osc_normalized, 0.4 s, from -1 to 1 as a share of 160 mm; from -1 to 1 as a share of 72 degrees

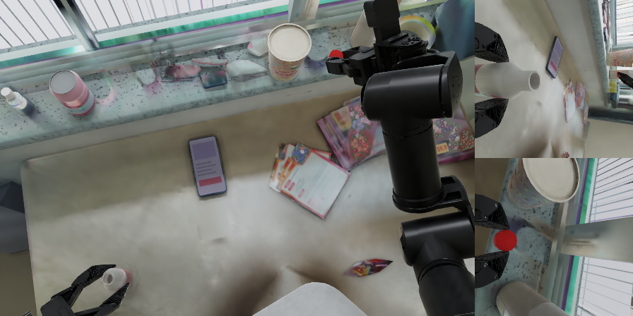R 608 -318 234, 63 15 -76, 22 -98 -1, 30. L 267 268 84, 43 -83 -35, -89 -46 0, 47. Camera 190 12 1021, 29 -7 -95, -23 -97 0

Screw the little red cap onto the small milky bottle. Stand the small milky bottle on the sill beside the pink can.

[-0.288, 0.109, -0.007, 0.003, -0.001, 0.212, 0.58, 0.119, -0.316, 0.004, 0.000, 0.000, 0.000, 0.21]
